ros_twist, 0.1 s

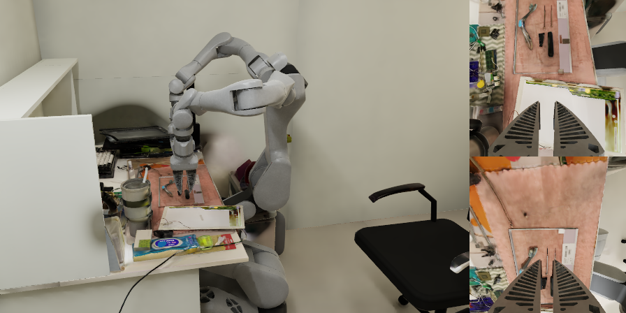R 153 -206 109, -2 29 -96, -100 -6 0, 20. L 119 172 116, 1 -26 -97, -100 -6 0, 27. Base. Camera 56 1697 805, -8 -94 -34, -100 9 0

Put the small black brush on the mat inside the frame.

right_twist: {linear: {x: -0.009, y: -0.052, z: 0.001}, angular: {x: -0.02, y: 0.03, z: -0.03}}
right_gripper: {position: 0.021}
left_twist: {linear: {x: 0.000, y: 0.000, z: 0.000}, angular: {x: 0.00, y: 0.00, z: 0.00}}
left_gripper: {position: 0.028}
cmd_vel: {linear: {x: 0.000, y: 0.000}, angular: {z: 0.00}}
